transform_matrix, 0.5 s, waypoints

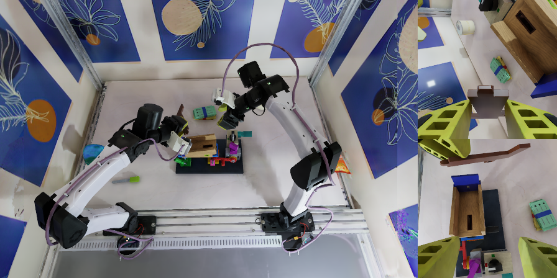R 320 -54 273, 9 67 -74, 99 -13 1, 56. L 293 85 248, 56 -55 -61, -42 44 -79, 31. Camera -169 -15 949, 51 1 -86, -2 -100 -2
right matrix: 0.094 0.991 0.093 0.320 0.730 -0.132 0.671 -0.054 0.677 0.005 -0.736 0.273; gripper: 0.056
left matrix: -0.710 -0.422 0.564 0.293 -0.704 0.443 -0.555 0.085 -0.015 -0.791 -0.612 0.248; gripper: 0.031

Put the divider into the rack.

right matrix: 0.093 0.991 0.092 0.320 0.729 -0.131 0.672 -0.054 0.678 0.005 -0.735 0.274
left matrix: -0.881 -0.040 0.472 0.248 -0.465 0.259 -0.847 0.020 -0.089 -0.965 -0.246 0.270; gripper: 0.000
